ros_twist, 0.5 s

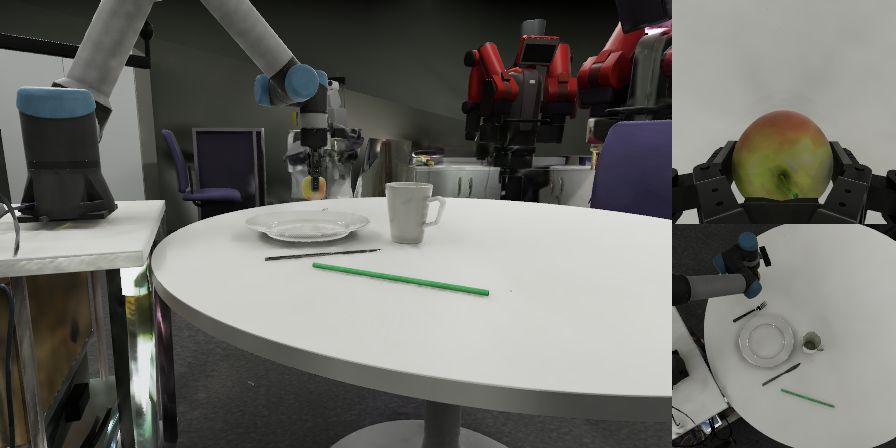R 540 214 72, -1 0 -100, -17 -98 0, 63. Camera 237 -889 180, 31 93 -19, 95 -32 0

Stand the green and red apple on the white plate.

twist: {linear: {x: -0.001, y: -0.023, z: 0.002}, angular: {x: 0.00, y: 0.00, z: -0.07}}
gripper: {position: 0.023}
